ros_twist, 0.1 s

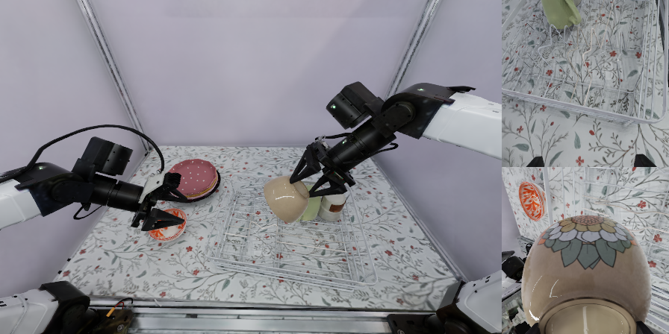R 219 -103 261, -4 65 -76, -8 -76 -65, 60. L 197 192 200, 16 -79 -60, -99 -12 -11, 59. Camera -93 8 579, 77 2 -64, 2 -100 -1

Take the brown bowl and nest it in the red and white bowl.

right_twist: {linear: {x: 0.059, y: 0.101, z: -0.016}, angular: {x: 0.65, y: 0.02, z: -0.05}}
right_gripper: {position: 0.019}
left_twist: {linear: {x: 0.012, y: -0.062, z: 0.056}, angular: {x: -0.57, y: 0.06, z: 0.02}}
left_gripper: {position: 0.060}
